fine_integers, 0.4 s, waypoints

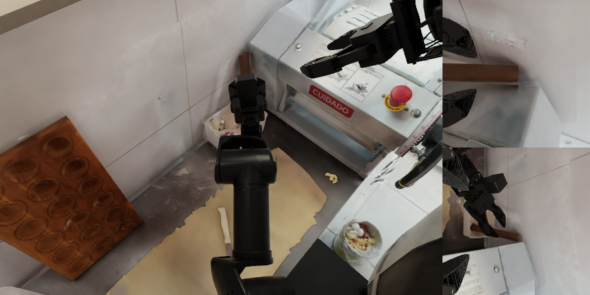R 438 -149 414, 71 0 -70, 0 -100 0, 92. L 627 -182 200, 68 -71 -20, -69 -71 16, 48. Camera 241 324 804, 38 -39 -84, -71 -71 1
43807,-14875,41391,28979,70,12054,9227,62740,-18245,20002,19561,-6499,14912,4785

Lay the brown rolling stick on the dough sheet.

43810,-14904,41406,28972,74,12074,9240,63640,-19181,19503,19612,-6559,14894,648
